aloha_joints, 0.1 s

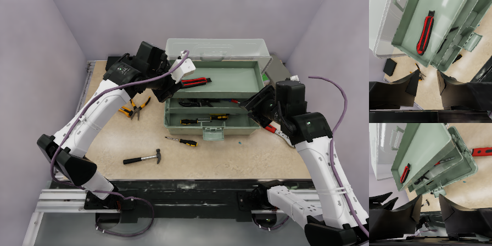R joints 14 58 68 -50 0 55, 270 -213 273, 74 18 -65, -40 -67 -63, 46. L joints -34 94 104 -55 6 29, 347 70 286, 51 -47 -72, -83 -49 -26, 51. Camera -109 12 864, 48 0 -88, 0 -100 0
[-0.598, 1.640, 1.811, -0.955, 0.112, 0.499, 0.55, 0.237, 1.013, 1.186, -0.864, -0.005, 0.967, 0.50]

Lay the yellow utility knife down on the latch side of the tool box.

[-0.567, 1.589, 1.656, -0.890, -0.150, 0.119, 0.55, 0.237, 1.013, 1.186, -0.864, -0.005, 0.967, 0.50]
